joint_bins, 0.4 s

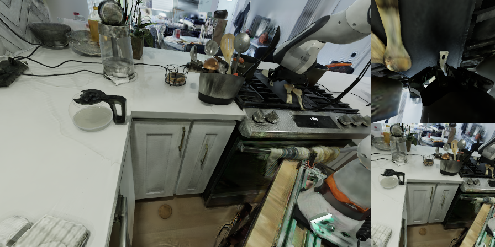R joints -34 23 -17 -115 29 169 -17, 450 -574 42, 35 -41 -84, 83 55 8, 18. Camera 262 558 379, 45 -64 -63, -73 -66 15

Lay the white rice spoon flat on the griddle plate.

128 127 128 127 127 128 128 124
